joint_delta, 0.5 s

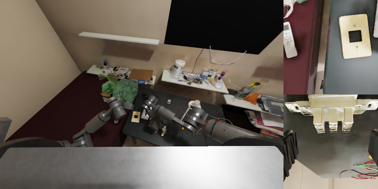R joints 139 -101 -129 -27 6 116 -19, 358 -194 71, -27 -56 -79, 90 -44 0, 58. L joints 63 98 -45 -92 8 107 -45, 487 140 234, 40 -9 -91, -22 -97 0, 96. Torso joints 171. Base. Camera 62 1 953, 62 0 -79, -1 -100 0

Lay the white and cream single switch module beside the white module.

R488538586330490502711470 B500500500
